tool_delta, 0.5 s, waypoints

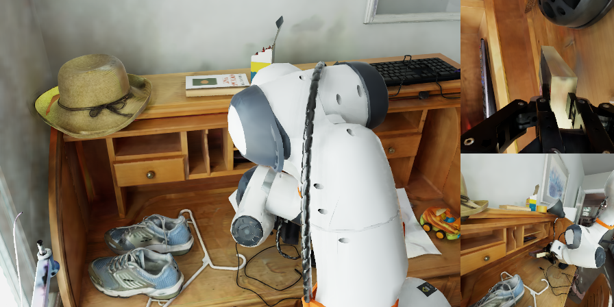R 112 776 935, 23 49 84, -11 87 -48, 21. Camera 908, 0 54 84, 100 0 0

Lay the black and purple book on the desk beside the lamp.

R498484564502498501479
